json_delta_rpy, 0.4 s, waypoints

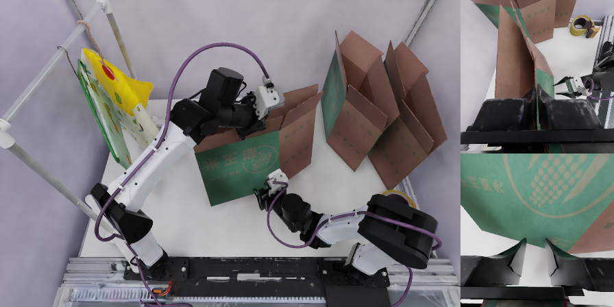R 249 -27 101, 82 54 -20, 55 -83 0, 40. L 313 -22 353, 35 -77 -53, -94 -31 -17, 2. Camera -147 24 953, 53 5 -85, 3 -100 -5

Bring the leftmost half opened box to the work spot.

{"right": {"position": {"x": -0.2, "y": -0.6, "z": 0.3}, "rotation": {"roll": -0.4, "pitch": -0.1, "yaw": -0.1}, "grip": 0.47}, "left": {"position": {"x": -50.4, "y": -14.3, "z": -15.4}, "rotation": {"roll": -0.1, "pitch": 0.7, "yaw": -6.0}, "grip": 0.00}}
